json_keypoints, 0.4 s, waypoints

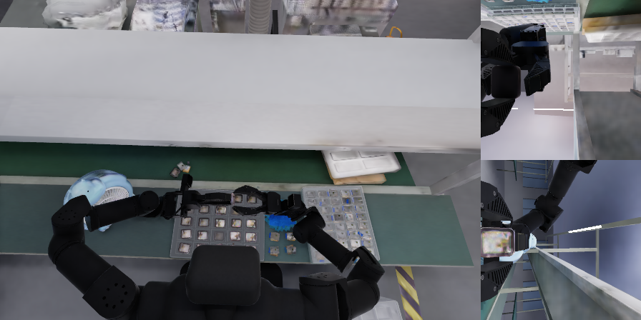R 332 -20 214, 0 95 31, 100 0 0, 55. L 334 1 205, 0 -99 16, 0 16 99, 45. Camera 68 -34 1157, 41 0 -91, 3 -100 1
{"right": {"points": [332.6, -134.2, 176.9, 294.8, -20.1, 213.7, 369.8, -19.9, 213.9]}, "left": {"points": [333.9, 119.8, 186.6, 334.1, 6.4, 237.6, 334.1, -3.8, 173.2]}}

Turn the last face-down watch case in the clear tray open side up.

{"right": {"points": [332.9, -133.3, 177.0, 306.9, -19.0, 213.4, 358.0, -18.8, 213.5]}, "left": {"points": [334.0, 120.1, 187.0, 333.4, 5.6, 233.2, 333.4, -2.9, 175.8]}}
